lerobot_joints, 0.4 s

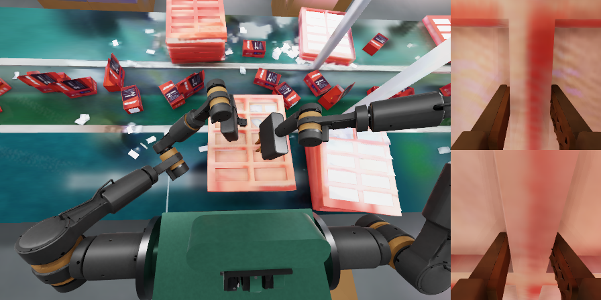R joints 36 80 142 109 118 -39 -13, 324 -119 224, 0 25 -97, -100 0 0, 22. L joints -143 -122 141 -89 -33 122 9, 398 -29 221, 1 -27 -96, -100 0 -1, 22. Camera 108 45 857, 30 -5 -95, -2 -100 5
{"right_j1.pos": 36.2, "right_j2.pos": 79.7, "right_j3.pos": 141.8, "right_j4.pos": 109.1, "right_j5.pos": 117.9, "right_j6.pos": -39.0, "right_j7.pos": -12.5, "right_grip.pos": 31, "left_j1.pos": -143.2, "left_j2.pos": -122.4, "left_j3.pos": 140.8, "left_j4.pos": -89.0, "left_j5.pos": -33.3, "left_j6.pos": 121.8, "left_j7.pos": 9.4, "left_grip.pos": 31}

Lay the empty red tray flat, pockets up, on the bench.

{"right_j1.pos": 36.3, "right_j2.pos": 81.3, "right_j3.pos": 143.9, "right_j4.pos": 107.3, "right_j5.pos": 118.9, "right_j6.pos": -40.7, "right_j7.pos": -12.2, "right_grip.pos": 0, "left_j1.pos": -143.7, "left_j2.pos": -121.7, "left_j3.pos": 139.6, "left_j4.pos": -91.6, "left_j5.pos": -34.1, "left_j6.pos": 124.1, "left_j7.pos": 8.8, "left_grip.pos": 0}
